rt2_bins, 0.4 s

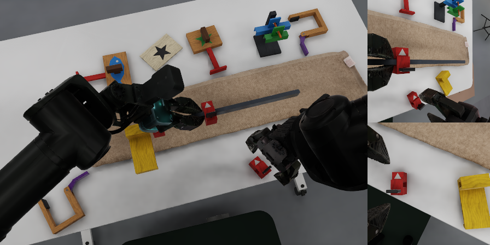R 302 -179 65, 0 0 -100, -90 -44 0, 70. L 435 -48 126, 1 -72 -69, -100 -1 0, 10. Camera 170 50 856, 33 -8 -94, -23 -97 0

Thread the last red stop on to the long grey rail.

0 129 127 92 128 128 128 67 128 128 128 128 128 128 255
